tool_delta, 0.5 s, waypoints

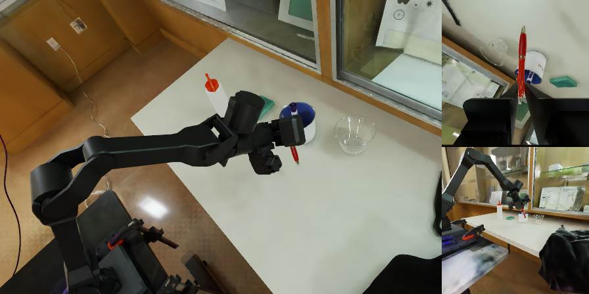R -31 547 408, 56 66 51, -83 42 36, 9. Camera 704, -28 78 56, 94 34 0

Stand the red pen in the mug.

R414482508495459548495
